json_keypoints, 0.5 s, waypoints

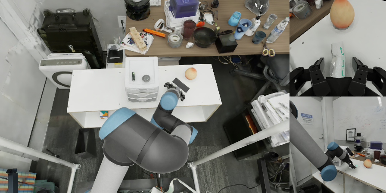R 692 -273 340, 63 -28 -72, -60 -76 -23, 58. Camera 158 -86 1303, 45 0 -89, -1 -100 0
{"arm": {"points": [616.7, -239.4, 426.9, 715.8, -243.1, 349.0, 668.7, -302.6, 330.9]}}

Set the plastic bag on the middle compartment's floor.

{"arm": {"points": [628.1, -244.5, 414.0, 726.2, -249.8, 335.7, 681.4, -306.2, 318.4]}}
